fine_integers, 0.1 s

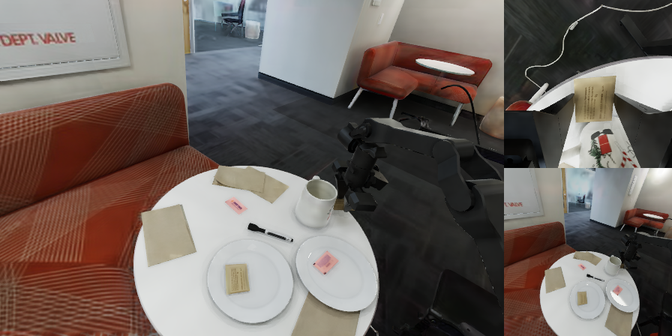R 396 -291 37, 0 0 -100, -69 73 0, 46. Camera 295 318 522, 48 -64 -60, -74 -66 11
39598,-29137,3657,11628,-29162,-65,4561

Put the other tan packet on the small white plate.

38892,-28505,4350,12025,-28654,-67,4147
